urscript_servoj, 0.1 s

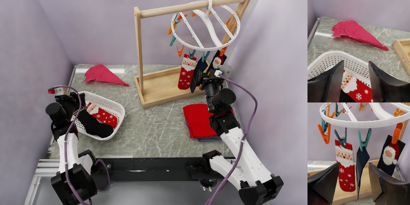R joints 20 49 50 11 17 -4, 325 -237 407, 98 5 20, 5 -100 1, 52. L joints 28 48 25 18 28 -10, 313 374 229, 100 0 -8, 2 -97 23, 45. Camera -176 5 957, 52 -2 -85, 0 -100 2
servoj([0.3508, 0.8624, 0.8796, 0.1908, 0.2989, -0.0646]) # right
rq_move(102) # right
servoj([0.4950, 0.8454, 0.4406, 0.3056, 0.4904, -0.1812]) # left
rq_move(120) # left

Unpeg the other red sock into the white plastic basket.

rq_move(100) # right
servoj([0.1790, 0.7819, 0.5153, 0.1382, 0.2415, -0.1362]) # left
rq_move(75) # left
